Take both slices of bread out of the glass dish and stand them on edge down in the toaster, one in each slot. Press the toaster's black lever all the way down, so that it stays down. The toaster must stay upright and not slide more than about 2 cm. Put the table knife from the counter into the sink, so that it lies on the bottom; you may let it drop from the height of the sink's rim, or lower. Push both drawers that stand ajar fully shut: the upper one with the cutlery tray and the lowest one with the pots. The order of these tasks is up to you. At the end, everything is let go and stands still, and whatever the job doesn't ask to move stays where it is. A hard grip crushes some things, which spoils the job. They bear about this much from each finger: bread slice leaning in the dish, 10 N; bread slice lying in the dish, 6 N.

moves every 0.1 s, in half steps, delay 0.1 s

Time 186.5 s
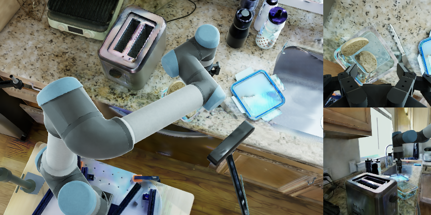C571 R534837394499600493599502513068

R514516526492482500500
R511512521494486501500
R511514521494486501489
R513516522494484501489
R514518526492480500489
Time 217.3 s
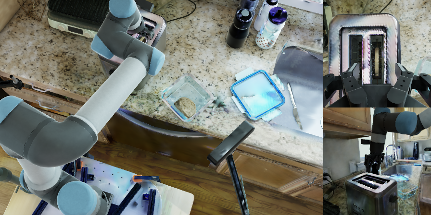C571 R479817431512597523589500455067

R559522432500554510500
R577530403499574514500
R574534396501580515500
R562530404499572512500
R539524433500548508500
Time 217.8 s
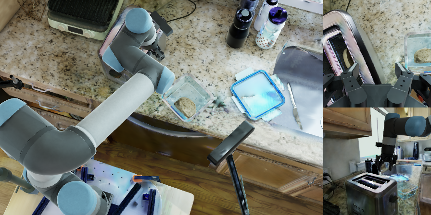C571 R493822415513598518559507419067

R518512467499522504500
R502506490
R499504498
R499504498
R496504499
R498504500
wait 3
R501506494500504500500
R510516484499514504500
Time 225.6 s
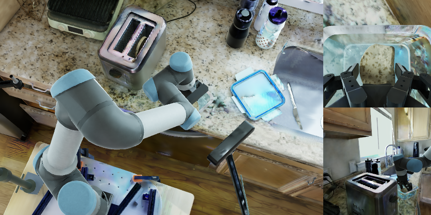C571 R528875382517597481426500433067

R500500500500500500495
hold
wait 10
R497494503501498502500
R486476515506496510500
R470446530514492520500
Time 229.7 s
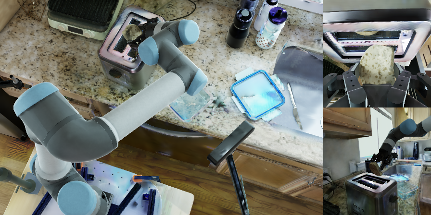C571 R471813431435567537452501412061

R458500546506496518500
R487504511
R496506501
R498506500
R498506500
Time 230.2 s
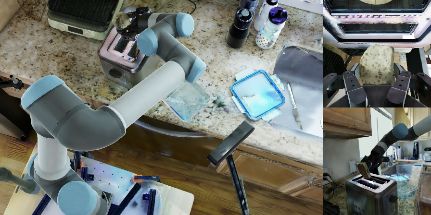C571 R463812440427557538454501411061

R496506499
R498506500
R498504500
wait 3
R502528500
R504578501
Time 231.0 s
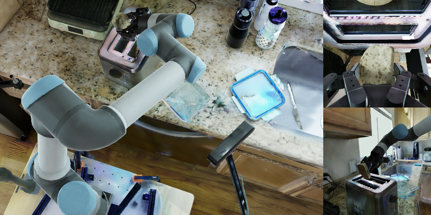C571 R463814440427557537455500411061

R502596499
R503562497
R503518497
hold
hold
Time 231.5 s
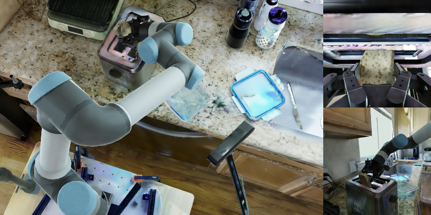C571 R463826440427557537455500411061

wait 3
R502512499493500486500
R504524499486500472500
R504524499482500463500
R502516499482500465500
R500510498482500465500
R500508498482500463500
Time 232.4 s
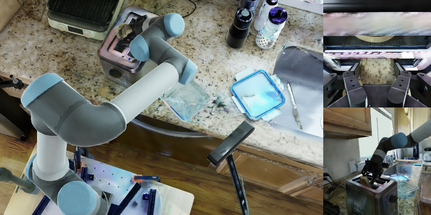C571 R464831439441575530455500411061

R502508500482500463500
R504508501482500463500
R504510501482500463500
R504510501484498463500
R504512501484498463500
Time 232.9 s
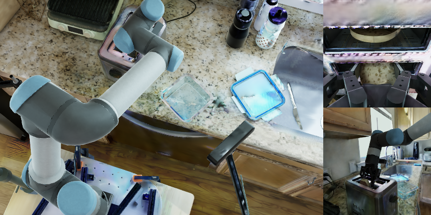C571 R465834438466592517455499411061

R504514501482500463500
R502520500482500463500
R502522500482500463500
R501516502489500477510
R501504504496500491510
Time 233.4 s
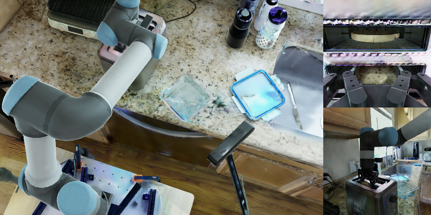C571 R466839438493600503455500411062

R499498504502500500509
R499498504
hold
R500496502
hold
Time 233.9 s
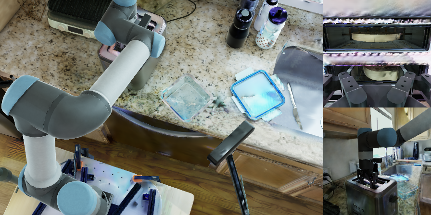C571 R466839438495600502455500411071

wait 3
R500486502
R500474500
R500466500
R500464500
R500464502
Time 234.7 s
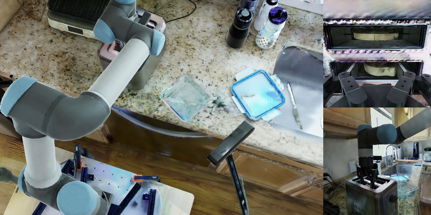C571 R466835438495600503455500411071

R500464500
R500466500500500500460
R500464500500500500460
R500464500500500500460
R500468500500500500475
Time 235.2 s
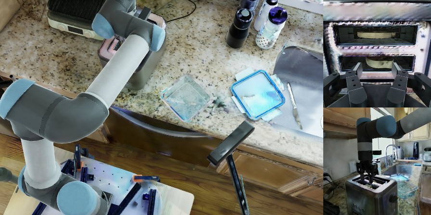C571 R466828438495600502455500411048

R500468500500500500460
R500466500500500500470
R500464500500500500470
R500476500500500500482
R500488500
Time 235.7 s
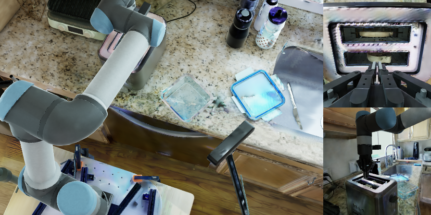C571 R466821438495600502455500411003

hold
hold
hold
hold
hold
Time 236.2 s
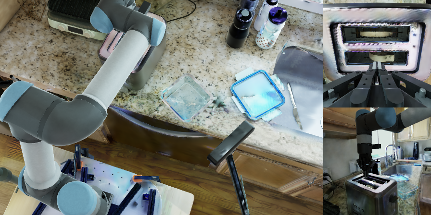C571 R466820438495600502455500411001

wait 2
R499500498502502499499
R493498488505510497499
R486496474511520496499
R477496458515528497499
R468496443521536497499
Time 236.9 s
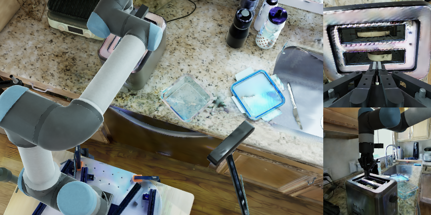C571 R464819435497600507448505415001

R461498431525542498499
R457502420529546499499
R453508413531548501499
R450512406530548503499
R448516406532546505499
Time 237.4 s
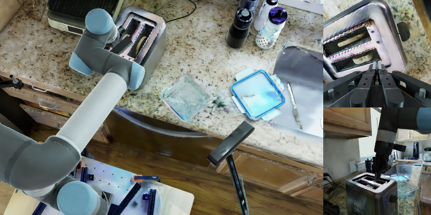C571 R454819419504596528423521440001

R450520408531542507499
R454524415529538509499
R462524427523532508499
R470520444517524506499
R482514463509514504499
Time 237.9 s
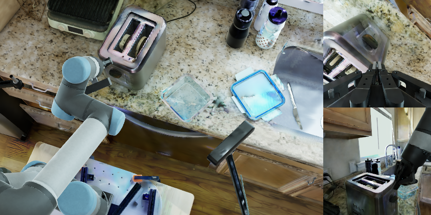C571 R444823400511588547408526472001

R492510482503506503499
R497506493
R500506498
R500506498
R500506500
R500506498
R500504500
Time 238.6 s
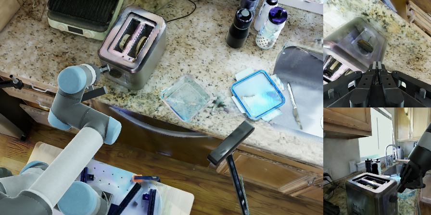C571 R442824396512586549406526477001

hold
hold
hold
R520524509505514514499
R557566522515538539499
R571580523519548550499
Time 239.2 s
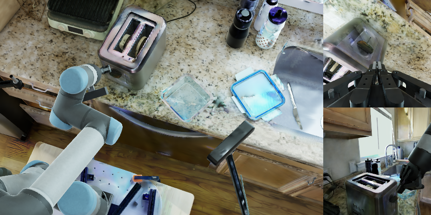C571 R444827397510586550404521482001

R547552511513532534499
R514514501504510511499
hold
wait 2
R501514502
R504544507
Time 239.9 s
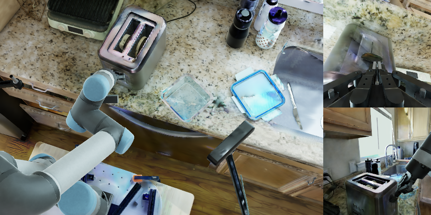C571 R452835400503583555400504500001

R508582510
R506604508
R501600502
R499570498
R499534498
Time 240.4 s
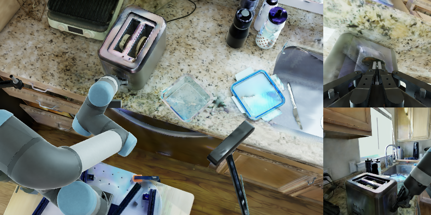C571 R453853401504583555400504501001

R499510498
R499504498
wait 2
R484500496496500501499
R456494487488498507499
R429488477483496510499
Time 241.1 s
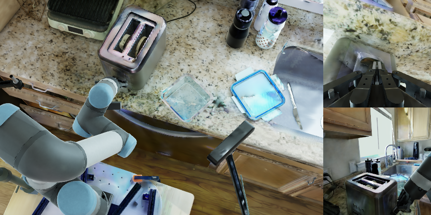C571 R451856400503584553400503500001

R436484476486496509499
R466488488493498504499
R492492500
R501496504
R501496504
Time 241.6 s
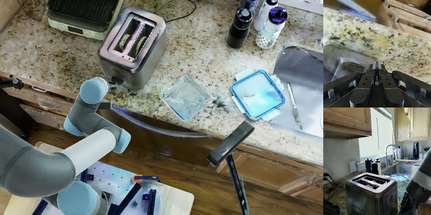C571 R442854397497589546400498499001

R501496504
R500496502
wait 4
R478526491493498503499
R419592458477496509499
R349670400454492514499
R307714335437490514499
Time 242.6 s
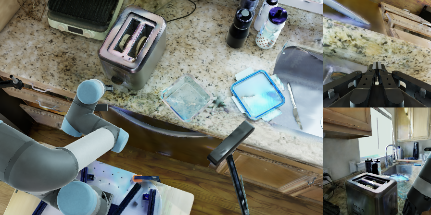C571 R433863392494592539400494497001

R372642373455492508499
R391622353456490502499
R410604343458490496499
R412602335458490494499
R466542420481496495499
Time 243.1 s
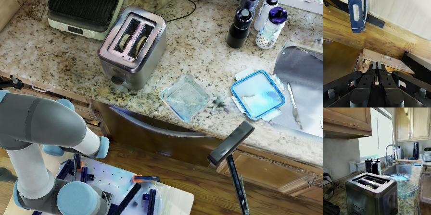C571 R403897357489599500401489493001

R491510477
R501500496
hold
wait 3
R503506507
R507520530501506496499
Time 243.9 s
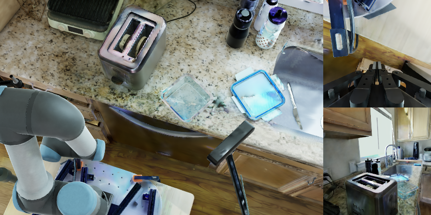C571 R400900351491599494401490492001

R514542563502514492499
R521568591505520487499
R524592606508524485499
R521614612509526481499
R518630607510530482499
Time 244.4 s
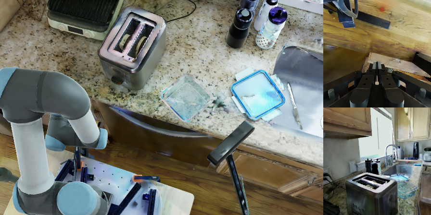C571 R404914368498600498400498505001

R513640593510528484499
R511640575511528486499
R505626555511524488499
R504602536511518490499
R501566521505510495499
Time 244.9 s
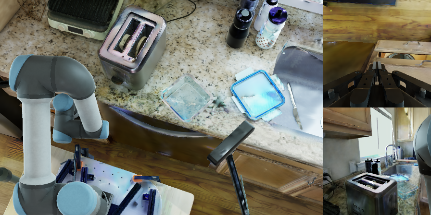C571 R407944387511599506404509527001

R500530508
R500508502
hold
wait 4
R502502509504500499499
R505502515507500497499
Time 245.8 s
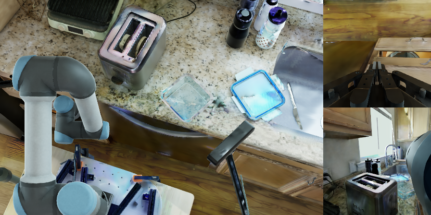C571 R407950389513599507405510530001

R503502513507500497499
R502500511505500497499
R504500511505500497499
R505500515505498497499
R505500515507498497499
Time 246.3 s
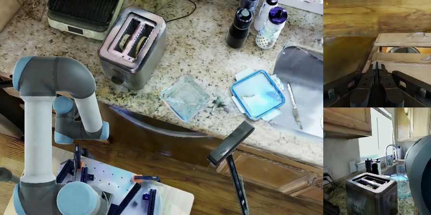C571 R408950392514598512405510530001

R505500515507498497499
R505500514507500497499
R505500514505500497499
R504500511505500497499
R504500511
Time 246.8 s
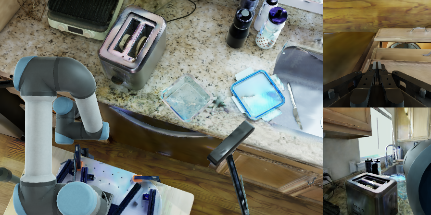C571 R409950394516597516405511530001

R504500509505500497499
R504498509
R504498509505500497499
R502498509
R504498509
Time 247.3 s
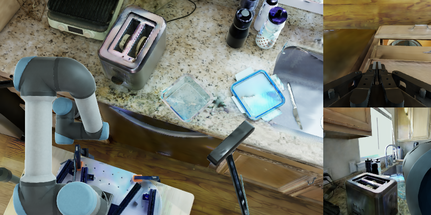C571 R409950396518597519405511530001

R502498509504500499499
R504498509
R504498509
R504498509502500499499
R504498509
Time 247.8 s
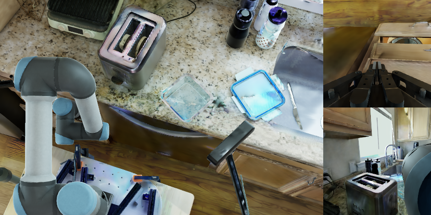C571 R410950397518596521405511530001

R504498509504500499499
R504498509
R504498509504500499499
R502498509
R503498507
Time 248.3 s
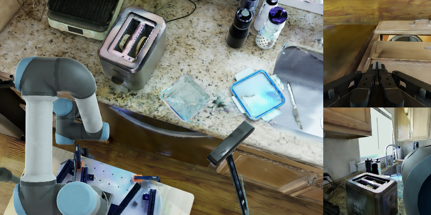C571 R410950398519596523405511530001

R501498504
R501498502
R501498502
R501498502
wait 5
R505512495495498497499
R512548476481496493499
R522588450464494487499
R527610428454492485499
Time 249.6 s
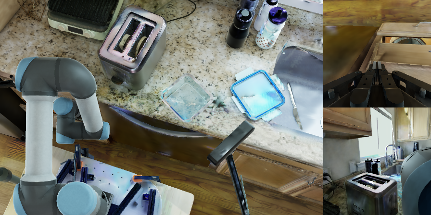C571 R412955397521596517405516528001

R526600426454490487499
R516570442467492492499
R505534468482496496499
R501512488
R497504493
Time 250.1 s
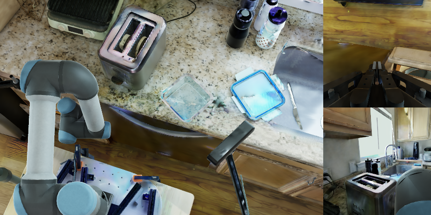C571 R416970386529596494406529518001

R497504493
R497504493
R497504493
R497502495
R499502496
hold
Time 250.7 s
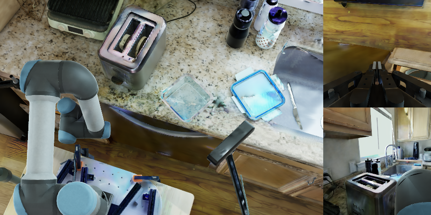C571 R416971385529596494406529518001

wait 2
R506542473486494499499
R518618418462482495499
R523646394454478495499
R515594429470486497499
R505526479492496500499
hold
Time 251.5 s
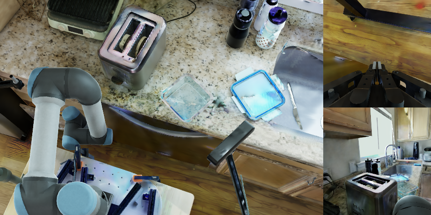C571 R419991371532591476406533501001

R501498504
R501500504
R501500504
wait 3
R499514514505500495499
R486548542521500482499
R466590572542500471499
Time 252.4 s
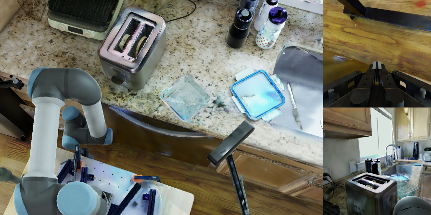C571 R419992373534591478406535502001

R445612584560502465499
R434610571569502469499
R434588546563504478499
R452558521544502488499
R476526505519502496499
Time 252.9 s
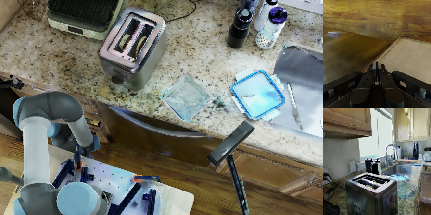C571 R407999388554582518416550524001

R495508497
R499502496
hold
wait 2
R501502506503498497499
R503502515503496495499
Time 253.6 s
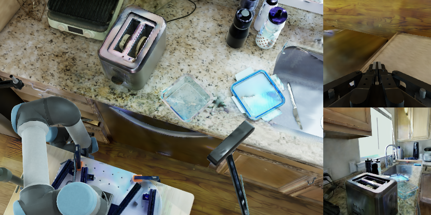C571 R405999389555581522417549527001

R503502513503496497499
R504502511502496499499
R504502511503498497499
R507502514503498495499
R507502514503498495499
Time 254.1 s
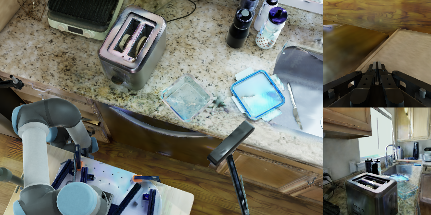C571 R405999392557578526418551526001

R505502514505496497499
R505500514
R505500512503498497499
R505500512
R504500511503498497499
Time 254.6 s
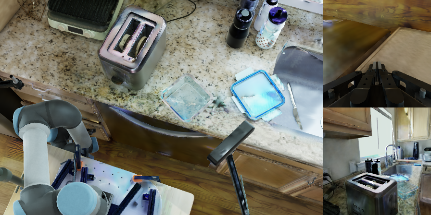C571 R406999395558576529419552526001

R504498509
R504498509503498497499
R504498509
R502500509
R502500509502498499499
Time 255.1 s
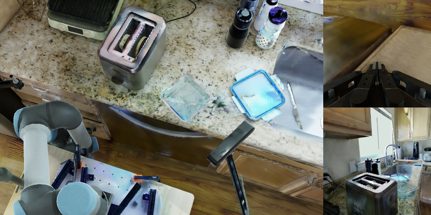C571 R407999397559575530419553525001

R502500509
R503498507
R503498507502500499499
R504498509
R504498509503498497499
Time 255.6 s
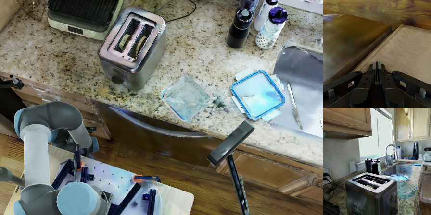C571 R407999398560574532420554525001

R504498507
R503498507
R503498507502500499499
R502498509
R503498507
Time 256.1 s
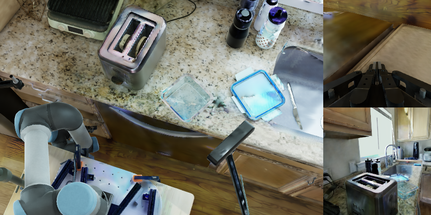C571 R408999399560573533420555525001

R501498504
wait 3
R496500489497502503499
R487500460489508512499
R482500446486510515499
R486498466491508510499
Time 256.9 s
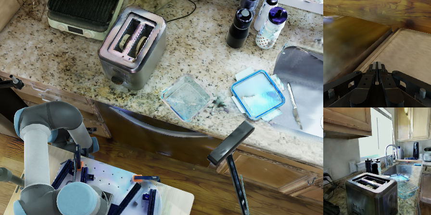C571 R407999395558576529419553526001

R494498490
hold
hold
hold
R498498501500500500540
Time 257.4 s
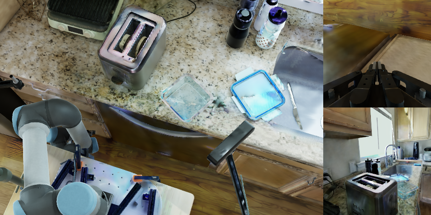C571 R406999392557578526418551526001

R498498500500500500540
R498500500500500500540
R500500500500500500540
R500500502500500500540
R500500500500500500540
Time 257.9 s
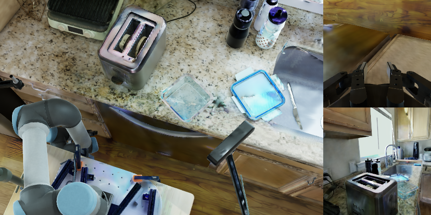C571 R406999392557578526418551526043

R500500500500500500536
R500500500500500500524
R500500500500500500512
hold
hold
